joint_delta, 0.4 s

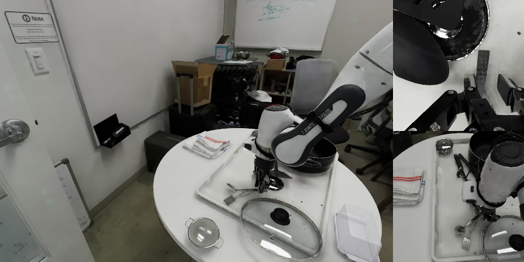R joints -4 67 5 -86 -7 154 -40, 666 5 25, 2 1 -100, -70 71 -1, 33. Camera 434 606 598, 61 -64 -47, -72 -69 -1

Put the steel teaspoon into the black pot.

R500506496515502479509501
